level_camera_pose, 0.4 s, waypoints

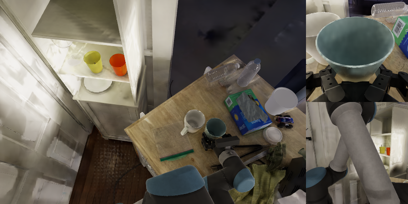R 281 940 312, -14 57 81, 99 0 17, 70. Camera 997, 0 89 45, 100 0 0
R570735328486557581599500517070

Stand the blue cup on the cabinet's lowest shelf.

R572723322487557581599501516030
